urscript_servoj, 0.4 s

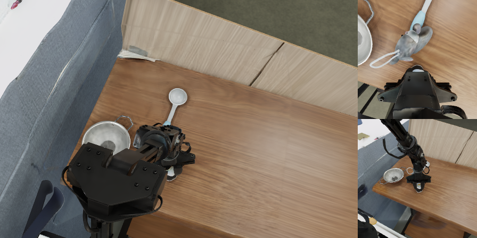R joints 0 21 33 -1 33 -26, 284 -3 28, 1 -1 -100, 44 -90 1, 20. Camera 4 -121 894, 41 14 -90, 33 -94 0
servoj([-0.0046, 0.3643, 0.5830, -0.0131, 0.5794, -0.4573])
rq_move(162)

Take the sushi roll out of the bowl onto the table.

servoj([-0.0109, 0.3716, 0.5783, -0.0007, 0.5796, -0.4720])
rq_move(50)
